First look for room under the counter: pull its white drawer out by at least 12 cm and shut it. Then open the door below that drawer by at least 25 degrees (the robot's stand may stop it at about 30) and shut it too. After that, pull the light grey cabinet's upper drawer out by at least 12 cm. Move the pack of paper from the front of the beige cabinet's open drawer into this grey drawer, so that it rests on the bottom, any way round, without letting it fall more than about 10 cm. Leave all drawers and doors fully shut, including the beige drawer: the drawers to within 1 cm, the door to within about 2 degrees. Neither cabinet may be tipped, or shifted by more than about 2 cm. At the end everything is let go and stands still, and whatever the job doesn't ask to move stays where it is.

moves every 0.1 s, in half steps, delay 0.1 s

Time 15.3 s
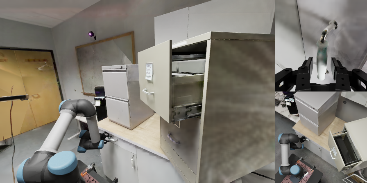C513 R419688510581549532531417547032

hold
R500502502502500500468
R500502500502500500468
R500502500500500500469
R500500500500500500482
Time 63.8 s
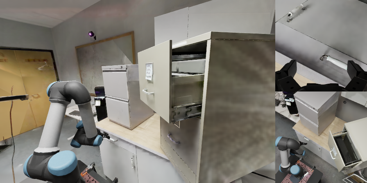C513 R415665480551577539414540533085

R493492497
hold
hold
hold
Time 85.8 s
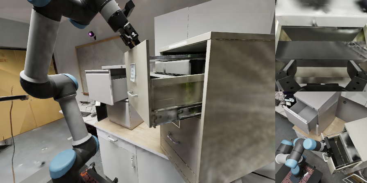C513 R502484386555582517529500404085

R466502490
R464502491
R468502492
R474502493
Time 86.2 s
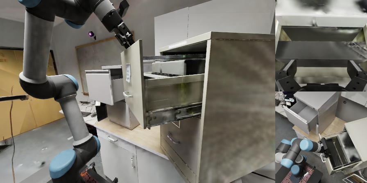C513 R496484385555582517529500404085

R479502496
R485502497
R489502498
R500498502
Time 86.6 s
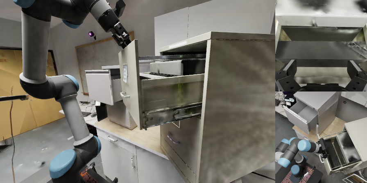C513 R494484384555582517529500404085

R509496504
R509496504
R498488500
R485480497
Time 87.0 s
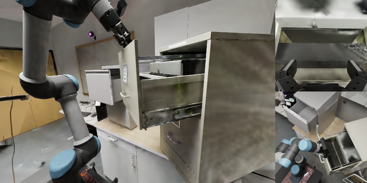C513 R495483384555582517529501404085

R480472494
R480472494
R482472493
R480472494
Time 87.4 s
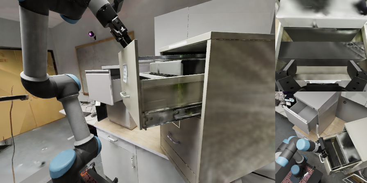C513 R492479383555582517529500404085

R487482496
R494490499
hold
hold
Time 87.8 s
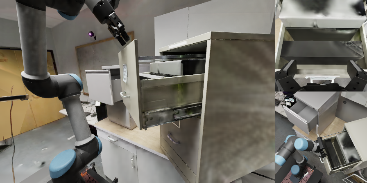C513 R490476383555582517529500404085

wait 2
R511504502501512504500
R522508506501522506500
R528510507502528508500
R528510507503530507500
R530510506504532509500
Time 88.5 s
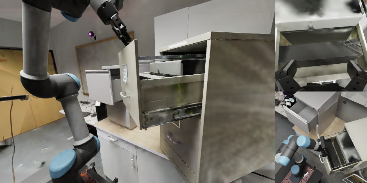C513 R493477384554583511517502401085

R528510507503530507500
R526512507503530507500
R526514507504530509500
R524512508504528509500
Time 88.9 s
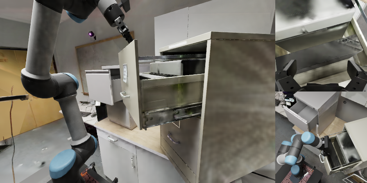C513 R498479385551586503498505400085

R525512505502530510500
R524514506504532509500
R522514506503528507500
R520516506504528509500
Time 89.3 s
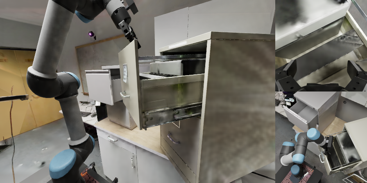C513 R503482386545589496478506403085

R520518506502530510500
R517516505502528510500
R515518503502528510500
R515520503504530509500
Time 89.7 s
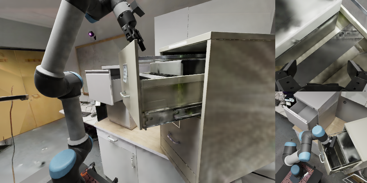C513 R506485387539592490462506408085

R515520505504528509500
R513522504504528509500
R513524504504530509500
R511524502504528509500
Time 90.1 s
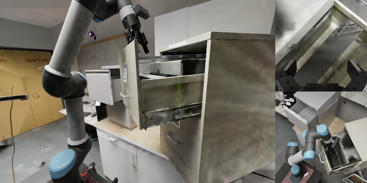C513 R508488388531594486446506416085

R509524502504528509500
R507526503504530509500
R507526503503528507500
R504526501505526507500
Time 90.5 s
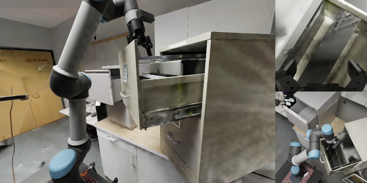C513 R510493388523596483431504428085

R502526500505526507500
R500526500505528507500
R500518500503518506500
R500516500505516503500
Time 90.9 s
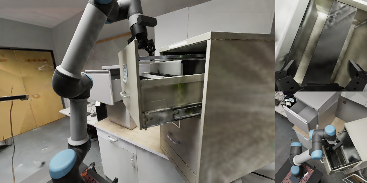C513 R510497388516597483420503440085

R500518500505516505500
R500520500505520505500
R498518500503518506500
R500516500503516504500
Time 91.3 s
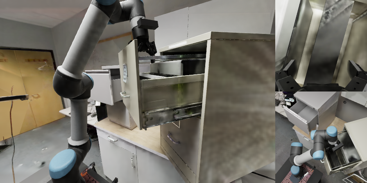C513 R510500388512598485414502449085

R498516500503514504500
R498514498504512501500
R496512499504510501500
R498510498502510502500
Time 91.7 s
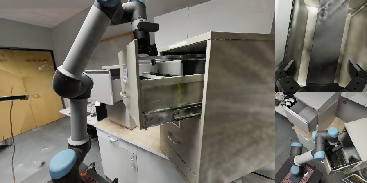C513 R510503388509599485410502456085

R498508500502508502500
R498508500502508502500
R498508500502508502500
R498506498500508502500
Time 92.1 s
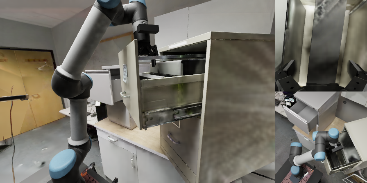C513 R510504388507599487408501461085

R498506498500506502500
R498506498502504502500
R498508500502506502500
R498504500
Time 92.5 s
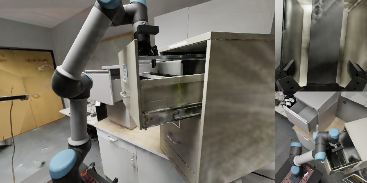C513 R509505388506599487407501464085

R498504500
R498504498500504500500
R498506498502506502500
R498504498502506502500
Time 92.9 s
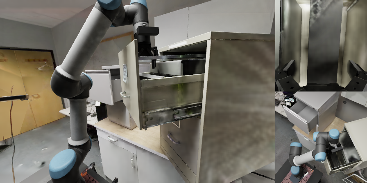C513 R509506388505599487406500467085

R498504500502506502500
R500506500
R498504500500506500500
hold
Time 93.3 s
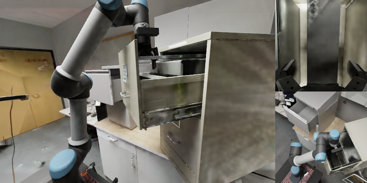C513 R509507388504599488405500470085

hold
hold
hold
R500510500
R500520500
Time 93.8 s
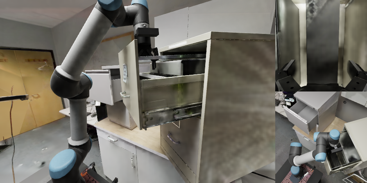C513 R509508388503599488404500471085

R500526498
R498522498
R498520500
R498516500
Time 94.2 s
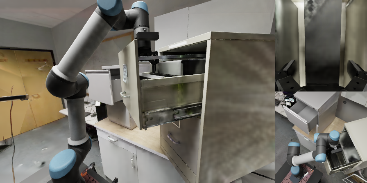C513 R509512388503599488404500471085

R500514500
R500512500
R500514500
R500512500
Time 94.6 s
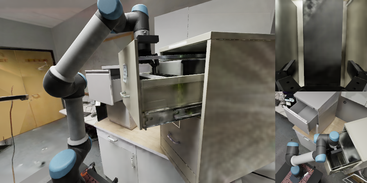C513 R509515388503599488404500471085

R500512500
R500510500
R500510500
R500508500
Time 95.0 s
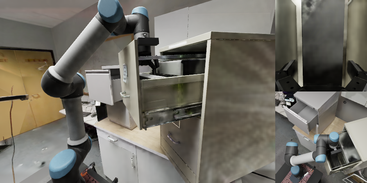C513 R509517388503599488404500471085

R500506500
R498506500
R500506500
R500506500
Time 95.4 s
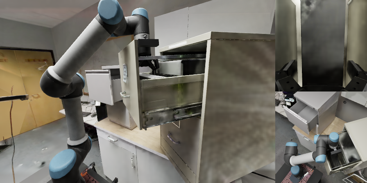C513 R509518388503599488404500471085

R500504500
R498504500
R500504500
R500504500
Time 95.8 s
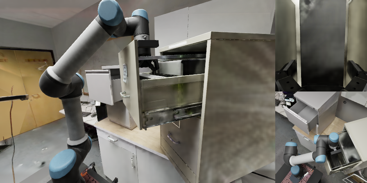C513 R509519388503599488404500471085

R500504500
R500504500
R500506500
R500506500
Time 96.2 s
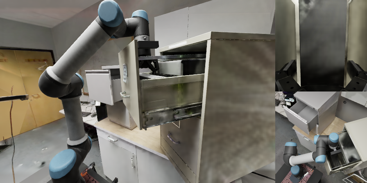C513 R509520388503599488404500471085

R500506500
hold
hold
hold
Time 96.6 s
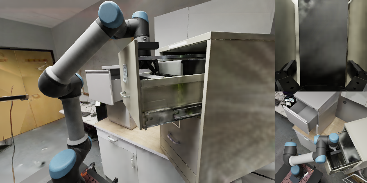C513 R509521388503599488404500471085

hold
R500500500500500500460
R500500500500500500460
R500500500500500500460
R500500500500500500460
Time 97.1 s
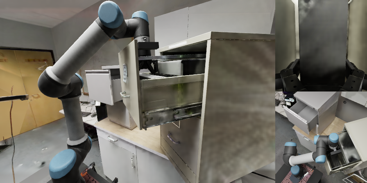C513 R509521388503599488404500471064

R500500500500500500460
R500500500500500500460
R500500500500500500460
R502500500500500500460
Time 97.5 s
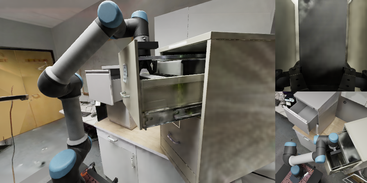C513 R509520388504599488404500471052

R502500500500500500460
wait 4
R502488500
R502476500
R502466500502500498490
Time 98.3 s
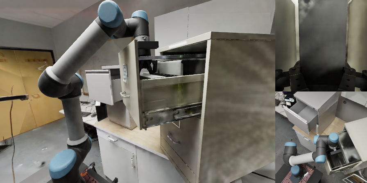C513 R509519388504599488404500471052

R502466502
R502464502
R502464502501500496490
R500462500
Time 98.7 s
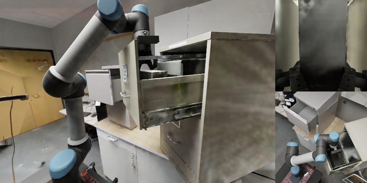C513 R510514388504599489404501471052

R500470500
R500468500501500494490
R500468500502500491490
R500460500502500489490
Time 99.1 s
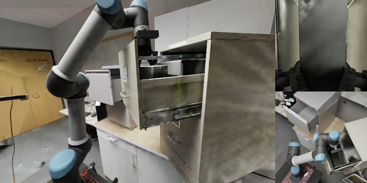C513 R510509388507599490404503471052

R500460500502500491490
R500462500502500491490
R500462500502500489490
R500462500502500489490
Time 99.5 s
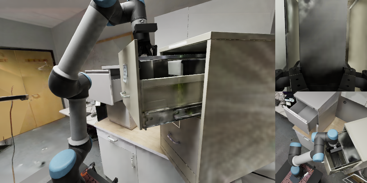C513 R510503388511599491405508471052

R500466500502500491490
R498468500504500491490
R496466499504500487490
R496462499503500485490
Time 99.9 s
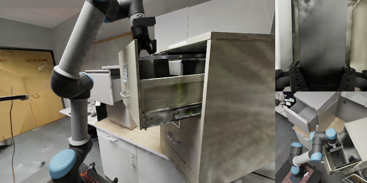C513 R511498388516598493405514471052

R494458499503500485490
R494464499504500487490
R491466498504500487490
R489466498503500485490
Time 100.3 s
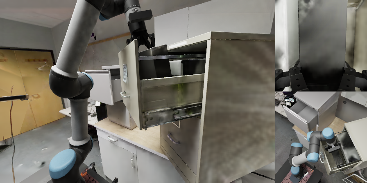C513 R510492388524597495406521472052

R485460497503500485490
R485460497503500483490
R485460497505500485490
R487468498504500487490
